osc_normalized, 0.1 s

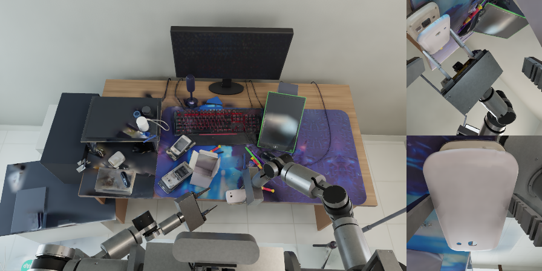R 408 -136 39, -3 26 -97, -99 -13 -1, 61. L 368 10 101, 61 -78 -15, 63 36 69, 78. Camera -44 12 1402, 48 3 -87, 4 -100 -1

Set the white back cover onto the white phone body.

[0.007, 0.000, -0.006, 0.000, 0.000, 0.000, -0.48, 0.000, 0.000, 0.000, 0.000, 0.000, 0.000, -1.00]
